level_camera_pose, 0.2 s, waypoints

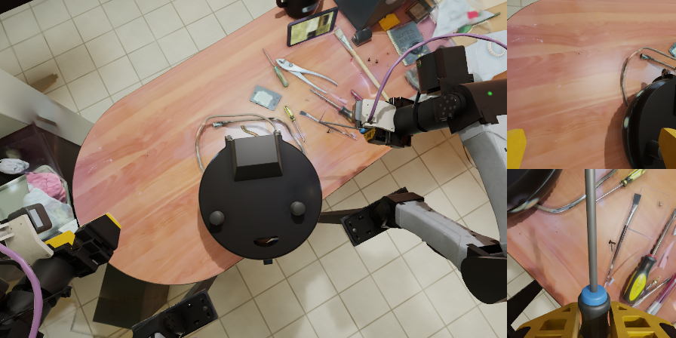R 266 597 201, -37 92 12, 11 -8 99, 15. L -294 490 -16, 2 74 67, 89 -32 33, 89. Camera 775, 0 98 18, 100 0 0
R566649300463592512511492599015 L426623246502574567589468533089

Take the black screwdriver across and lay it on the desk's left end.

R555642300442581511523503597000 L435621252517560578585451519088
